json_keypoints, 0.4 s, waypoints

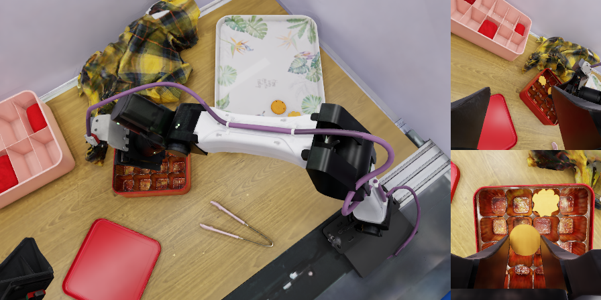R 420 54 96, 37 59 -72, 84 -54 -1, 41. L 306 280 290, 96 3 -27, 17 -85 50, 84. Camera 150 -5 752, 24 -16 -96, -58 -82 -1
{"right": {"points": [376.4, -16.5, 182.2, 394.4, 70.9, 96.2, 446.2, 37.9, 95.5]}, "left": {"points": [190.2, 276.4, 322.1, 314.4, 235.8, 315.6, 297.0, 324.8, 263.9]}}

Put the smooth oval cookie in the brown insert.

{"right": {"points": [372.9, -6.2, 164.6, 395.7, 78.3, 78.8, 438.0, 51.9, 78.5]}, "left": {"points": [190.2, 276.5, 322.1, 314.4, 235.8, 315.7, 297.0, 324.8, 264.0]}}
